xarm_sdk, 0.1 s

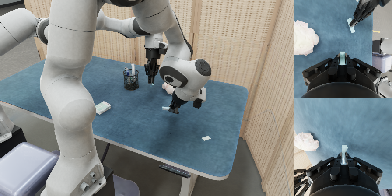R 455 -397 54, 29 43 -86, -87 -27 -42, 10. L 551 -242 116, -41 -13 -90, -91 4 40, 16. Camera -378 -704 691, 74 39 -55, 46 -89 0
right.set_servo_cartesian([454.8, -397.2, 54.3, -153.7, 17.4, -64.5])
right.set_gripper_position(98)
left.set_servo_cartesian([551.5, -241.6, 116.0, 155.9, -7.9, -89.0])
left.set_gripper_position(157)

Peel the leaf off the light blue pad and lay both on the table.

right.set_servo_cartesian([452.1, -369.8, 52.4, -145.7, 16.4, -56.2])
right.set_gripper_position(0)
left.set_servo_cartesian([516.0, -254.5, 118.2, 147.8, -7.6, -77.0])
left.set_gripper_position(1)
